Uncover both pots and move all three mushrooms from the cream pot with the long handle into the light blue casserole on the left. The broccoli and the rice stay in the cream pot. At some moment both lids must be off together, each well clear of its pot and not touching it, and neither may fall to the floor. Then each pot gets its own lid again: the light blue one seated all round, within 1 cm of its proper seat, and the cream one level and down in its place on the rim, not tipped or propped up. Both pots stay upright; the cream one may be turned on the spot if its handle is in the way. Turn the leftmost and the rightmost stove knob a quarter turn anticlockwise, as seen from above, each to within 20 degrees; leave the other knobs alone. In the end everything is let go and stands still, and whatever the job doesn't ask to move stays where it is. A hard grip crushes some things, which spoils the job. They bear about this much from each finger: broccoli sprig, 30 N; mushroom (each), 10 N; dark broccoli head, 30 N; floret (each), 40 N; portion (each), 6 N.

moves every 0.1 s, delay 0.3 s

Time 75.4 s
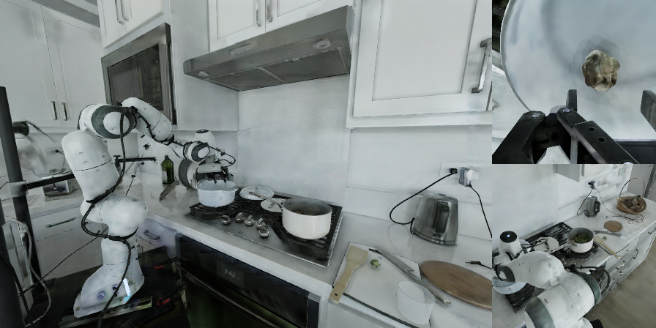C510 R464571523519590540403510522059e384489404

R562490441496495500500
R562490445496494500500
R563489447497494500500
R566491448497495500500
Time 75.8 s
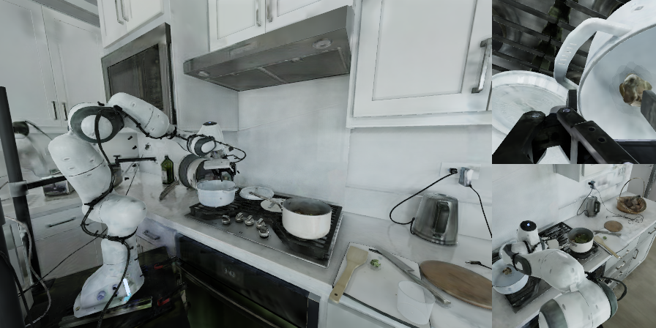C510 R478567505518590539403511520059e383490396

R568493449496495500500
R570495450495495499500
R572496451495495499500
R574498453495495499500
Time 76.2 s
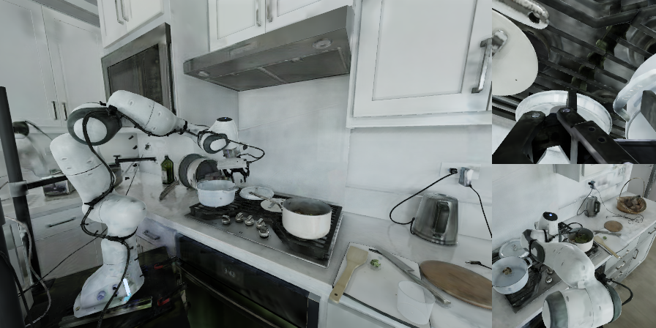C510 R498564484515591539402511514059e387490396

R576499454494495499500
R578501455493495499500
R580502455492495498500
R582504454490495498500
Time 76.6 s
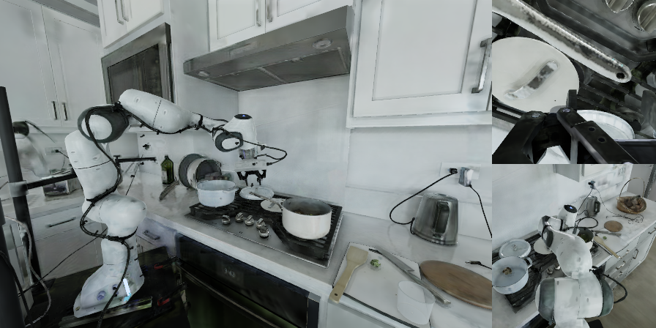C510 R516563467513591540401510510059e394490407

R584509453490494498500
R584518456490492499500
R583526460491491500500
R572541481493479501500
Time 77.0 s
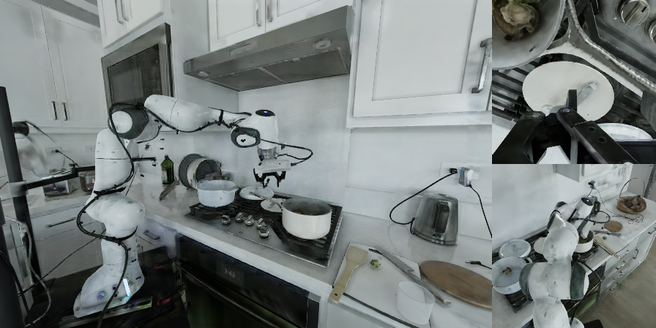C510 R534561454513591540401512506059e405493423

R560552500494468501500
R542544508495473501500
R529532508496483501500
R518517505498492501500
